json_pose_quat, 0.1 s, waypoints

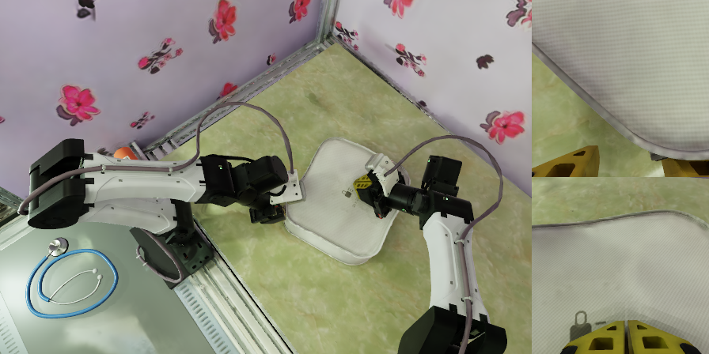R 393 112 101, -20 81 -55, 97 24 -1, 0. L 223 200 70, 46 -22 -86, -48 -88 -3, 36. Camera 30 2 837, 25 32 -91, 78 -62 0
{"right": {"position": [0.393, 0.112, 0.101], "rotation": [0.377, -0.545, -0.690, -0.291], "gripper": 0.000}, "left": {"position": [0.223, 0.200, 0.070], "rotation": [0.053, 0.933, -0.242, 0.261], "gripper": 0.036}}

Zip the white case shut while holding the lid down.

{"right": {"position": [0.385, 0.100, 0.075], "rotation": [0.373, -0.554, -0.691, -0.276]}, "left": {"position": [0.247, 0.188, 0.084], "rotation": [0.097, 0.873, -0.369, 0.305]}}
